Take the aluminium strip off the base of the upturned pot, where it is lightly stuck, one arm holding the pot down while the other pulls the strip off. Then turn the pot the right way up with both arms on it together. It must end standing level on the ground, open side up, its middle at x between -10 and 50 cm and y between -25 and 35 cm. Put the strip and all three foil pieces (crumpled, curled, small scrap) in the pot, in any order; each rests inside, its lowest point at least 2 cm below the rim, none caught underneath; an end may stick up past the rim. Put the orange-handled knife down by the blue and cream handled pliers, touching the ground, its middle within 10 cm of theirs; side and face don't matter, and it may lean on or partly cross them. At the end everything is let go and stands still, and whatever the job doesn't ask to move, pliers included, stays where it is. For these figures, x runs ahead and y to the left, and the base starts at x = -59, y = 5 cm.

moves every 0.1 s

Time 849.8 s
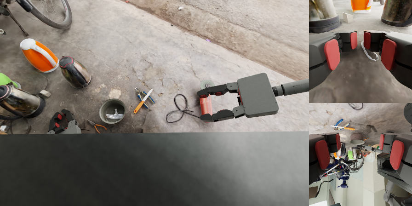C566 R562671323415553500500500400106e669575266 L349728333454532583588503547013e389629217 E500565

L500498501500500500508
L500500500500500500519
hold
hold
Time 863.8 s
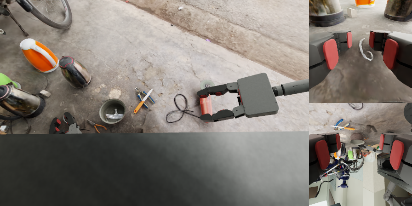C566 R562671323415553500500500400106e669575266 L352728325451538579586505551057e391626207 E500565

hold
hold
L500500499500500500506
hold
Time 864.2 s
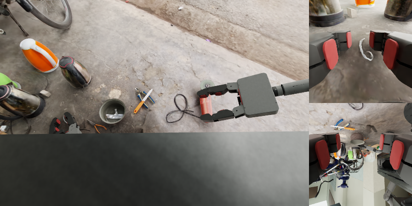C566 R562671323415553500500500400106e669575266 L352728325451538579586505551058e391626207 E500565

L500500499500500500496
L500501499500500500495
L500500499500500500513
hold
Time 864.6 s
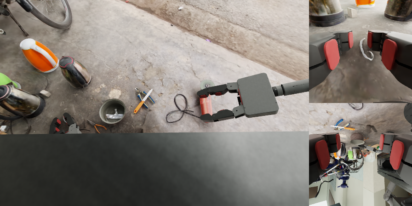C566 R562671323415553500500500400106e669575266 L352728324451538579586505551051e391626207 E500565

hold
hold
hold
L500501499500500500496
hold
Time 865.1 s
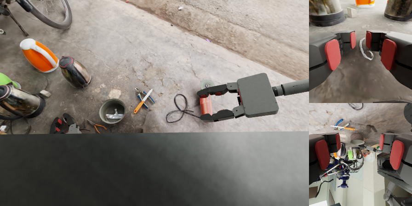C566 R562671323415553500500500400106e669575266 L352728324451538579586505551040e391626207 E500565

L500500499500500500509
hold
hold
hold
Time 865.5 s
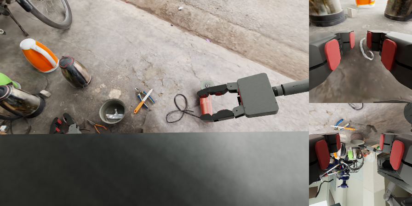C566 R562671323415553500500500400106e669575266 L352728324451538579586505551045e391626207 E500565

hold
L500501499500500500496
L500502498
L500501499500500500505
L500500500500500500505
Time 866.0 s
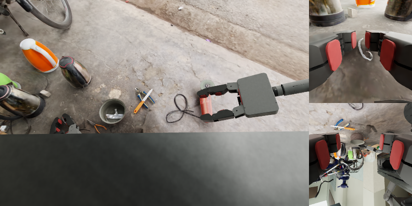C566 R562671323415553500500500400106e669575266 L352728324451538579586505551038e391627207 E500565

hold
hold
hold
L501501498500500500462
L501502496500500500462
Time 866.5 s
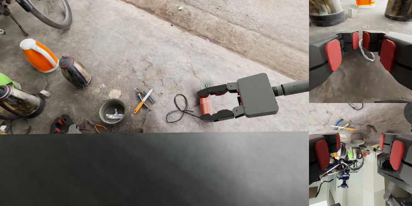C566 R562671323415553500500500400106e669575266 L352729324451538579586505551009e391627207 E500565

L500501497
L500502498
L500502498
L501501499
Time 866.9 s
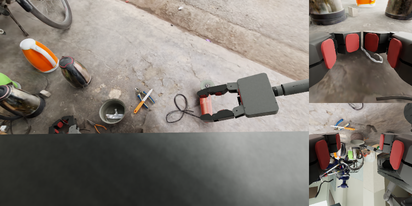C566 R562671323415553500500500400106e669575266 L351729323451538579586505551002e391627207 E500565

L501502499
L501503498
L502503498
L501503498
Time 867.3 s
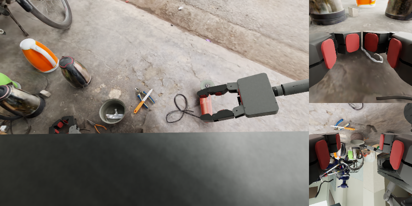C566 R562671323415553500500500400106e669575266 L351729323451537579586504552002e392627208 E500565

L501502498
L501502499
L501502499
L501502499
L501502498
L501502498
L501502499
L501502499
L502499499
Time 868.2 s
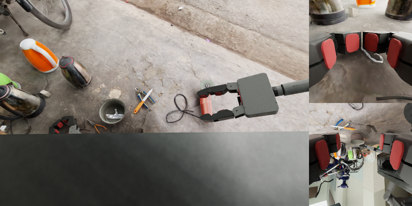C566 R562671323415553500500500400106e669575266 L352729323451537579586505551002e392627208 E500565

L502496498498501500499
L501493498
L500491498
L500489499
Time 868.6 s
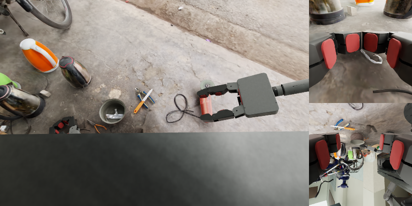C566 R562671323415553500500500400106e669575266 L353728321452539578586505550002e391625203 E500565

L499488499
L499493499
hold
hold
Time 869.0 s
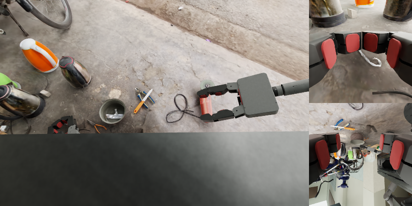C566 R562671323415553500500500400106e669575266 L353725321452539578586505550002e390624201 E500565

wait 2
L501493496500503501540
L503487491499506502540
L502492486499504501540
L502498484499501500540
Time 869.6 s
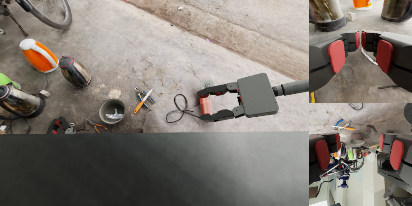C566 R562671323415553500500500400106e669575266 L353722317455539580588508546051e387621195 E500565

L501499486500500500540
L501500486500500500535
L501500486500500500540
L501500488500500500514
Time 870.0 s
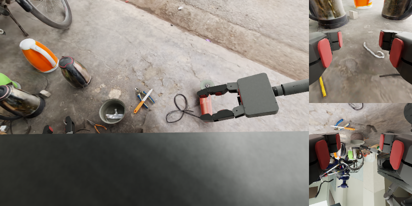C566 R562671323415553500500499400106e669575266 L354722312455539580588508546102e387619192 E500565

L501500489
L501500489500500500509
L502500489
L502500490
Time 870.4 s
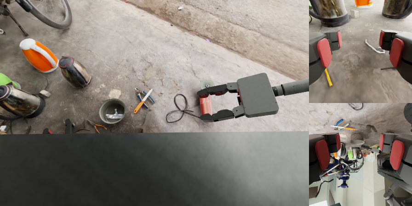C566 R562671323415553500500499400106e669575266 L354722307455539580589508546106e387618191 E500565

L501500491
L500500493
L501500493
L501500494
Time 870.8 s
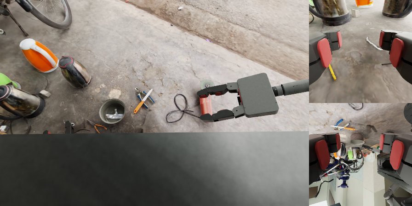C566 R562671323415553500500499400106e669575266 L355722304455539580589508546106e387617189 E500565

L501501495
L500500496
L500500497
L501501496
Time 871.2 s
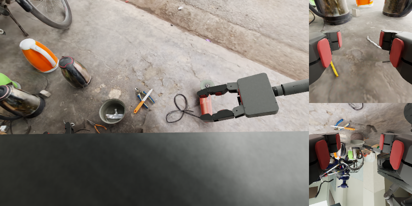C566 R562671323415553500500499400106e669575266 L355722303455539580589508546106e387617189 E500565

L501501496
L501501497
L500501497
L501501497
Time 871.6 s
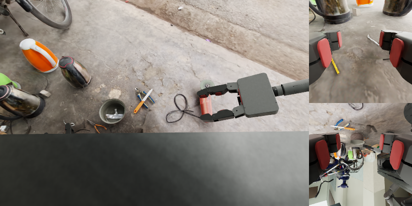C566 R562671323415553500500499400106e669575266 L355723301455539580589508546106e387617189 E500565

L501501497
L501501497
L500501497
L501501497
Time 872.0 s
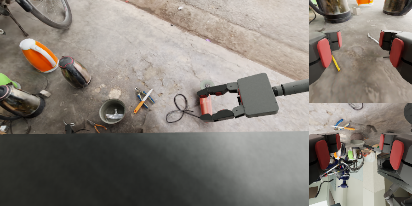C566 R562671323415553500500499400106e669575266 L355723300455539580589508546106e387617189 E500565

L501501496
L501501497
L500501498
hold
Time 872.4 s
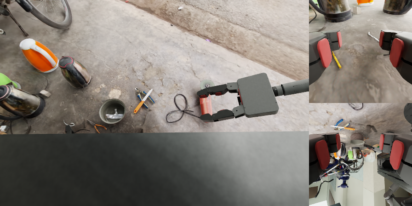C566 R562671323415553500500499400106e669575266 L355724298455540580589508546106e388617189 E500565

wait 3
L499500501
L498501501
L497502501
L497502502
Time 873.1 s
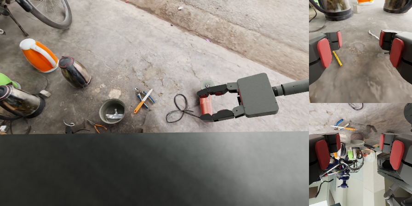C566 R562671323415553500500499400106e669575266 L355725297455540580589508546106e388617189 E500565

L497502501501500500500
L497502502
L497502502
L498500501
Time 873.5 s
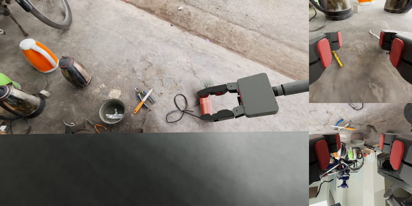C566 R562671323415553500500499400106e669575266 L354726298455539580589507546106e387618191 E500565

L499501501
L499502502
L499502503
L499502502
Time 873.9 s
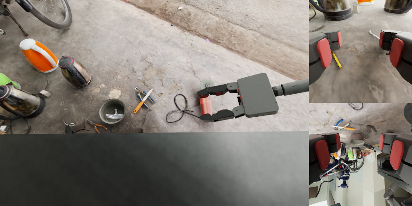C566 R562671323415553500500500400106e669575266 L354726299455539580589507546106e387619191 E500565

L499501502
L499500503
L499500504
L499501503
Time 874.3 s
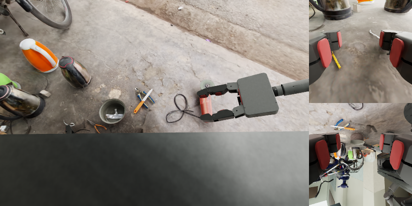C566 R562671323415553500500500400106e669575266 L354727300455540580589507546106e387619192 E500565

L500501503
L501500503
L502500503
L502500503
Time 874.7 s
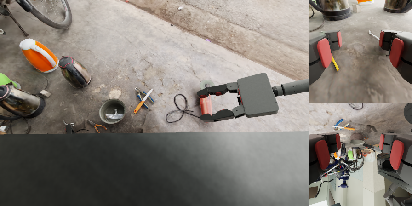C566 R562671323415553500500500400106e669575266 L354727301456539580589507546106e387619193 E500565

L502500503
L502500503
L502500503
L502500503
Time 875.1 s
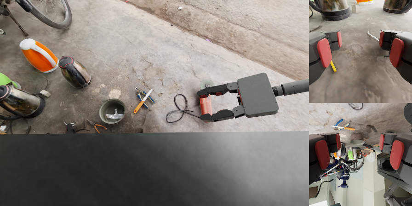C566 R562671323415553500500500400106e669575266 L355727302455539580589507546106e388620193 E500565

L502500503
L501500503
L501500503
L502500503
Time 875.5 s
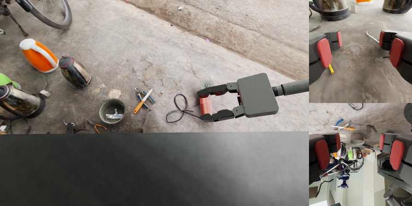C566 R562671323415553500500500400106e669575266 L355727303456539580589507546106e388620193 E500565

L502500503
L501500503
L501500504
L501500504
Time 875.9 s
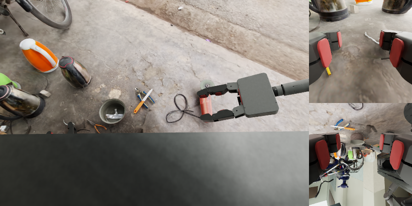C566 R562671323415553500500500400106e669575266 L356727305456539580589507546106e388620194 E500565

L501500503
L501500503
L501501503
L501500504
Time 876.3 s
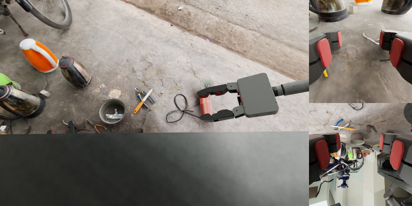C566 R562671323415553500500500400106e669575266 L356727306456539580589507546106e389621194 E500565

L501500504
L501500503
L501500504
L500500503
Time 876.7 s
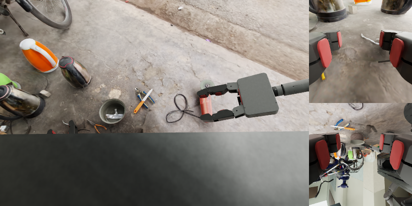C566 R562671323415553500500500400106e669575266 L357727307456539580589507546106e389621195 E500565

L500500503
L500500504
L500500504
L500500504
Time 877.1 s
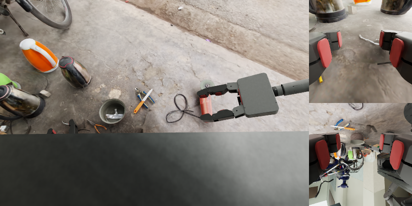C566 R562671323415553500500500400106e669575266 L357727309456539580589507546106e389621196 E500565

L500500504
L500500504
L500500503
L500500503
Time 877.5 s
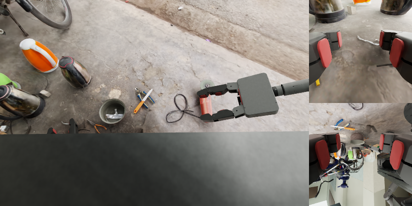C566 R562671323415553500500500400106e669575266 L357727310456539580589507546106e389622196 E500565

L500500504
L500500504
L500500503
L500500503
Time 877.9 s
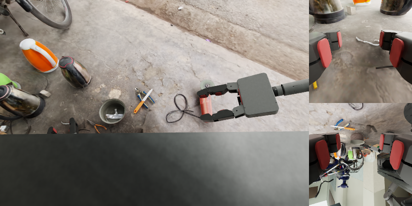C566 R562671323415553500500500400106e669575266 L357727312456539580589507546106e389622197 E500565

L500500504
L499500504
L499500504
L500500503
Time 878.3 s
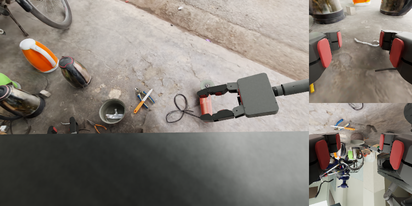C566 R562671323415553500500500400106e669575266 L357727313455540580589507546106e389622197 E500565

L500500504
L499501503
L499500503
L499500504
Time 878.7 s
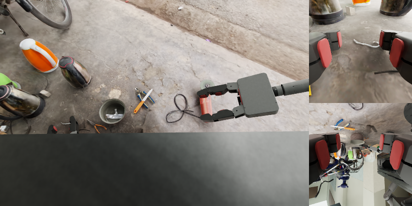C566 R562671323415553500500500400106e669575266 L357727315455539580589507546106e389623198 E500565

L499500504
L499500504
L499500503
L499500503
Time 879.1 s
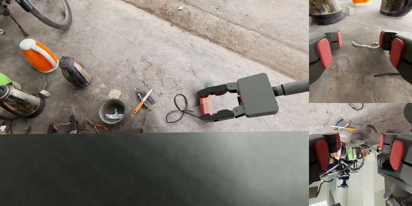C566 R562671323415553500500500400106e669575266 L356727316455540580589507546106e389623199 E500565

L499500502
hold
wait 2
L502500495
L504500489
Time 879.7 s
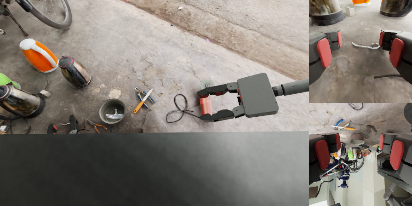C566 R562671323415553500500499400106e669575266 L356726316455539580589507546106e389623199 E500565

L505500486
L505500487
L500500488
L494500489
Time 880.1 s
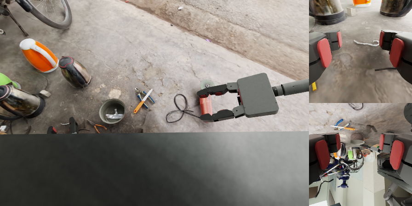C566 R562671323415553500500499400106e669575266 L357726312455539580588507546106e389622197 E500565

L492500488
L495499492
L493500495
L491500496
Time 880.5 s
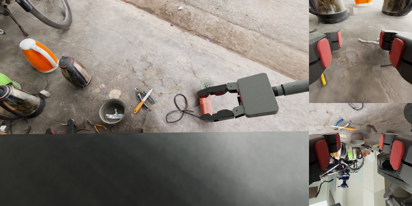C566 R562671323415553500500499400106e669575266 L354726309455539581589507546106e388621195 E500565

L490500496
L493500497
L495500502
L496501505
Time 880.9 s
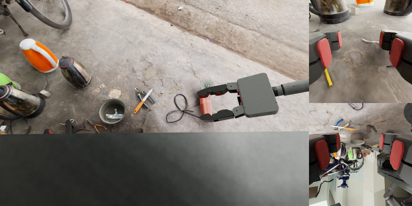C566 R562671323415553500500499400106e669575266 L352726308455539581589507546106e386621195 E500565

L498500506
L500500507
L501500506
L500500505
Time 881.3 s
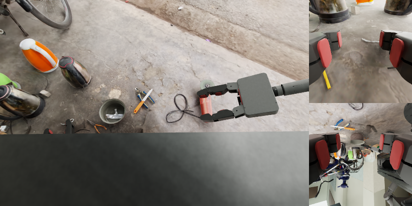C566 R562671323415553500500499400106e669575266 L351727309455540580589507546106e386621196 E500565

L500500505
L499500505
L499500504
L499500504
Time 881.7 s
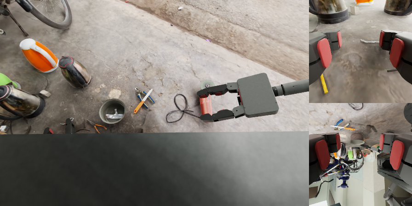C566 R562671323415553500500499400106e669575266 L351727311455540580589507546106e386621197 E500565

L499500503
L499500503
L499500504
L499500504
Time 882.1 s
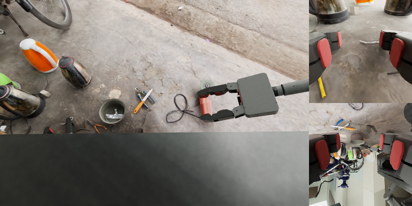C566 R562671323415553500500499400106e669575266 L351727312455540580589507546106e386621197 E500565

L499500503
L498500503
L498500503
L498500503
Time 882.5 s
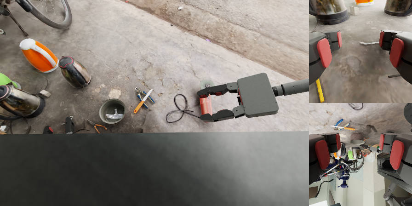C566 R562671323415553500500499400106e669575266 L350727313455540580589507546106e385622198 E500565

L498500503
L499499502
hold
hold
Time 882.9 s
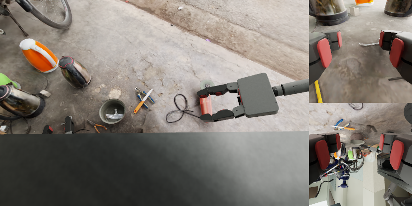C566 R562671323415553500500499400106e669575266 L350727314455539580589507546106e385622198 E500565

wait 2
L498500504
L496500508
L496500508
L496500506
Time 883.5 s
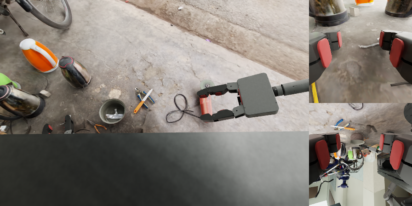C566 R562671323415553500500499400106e669575266 L348727316455540580589507546106e384622199 E500565

L496500505
L496500505
L496500505
L496500504
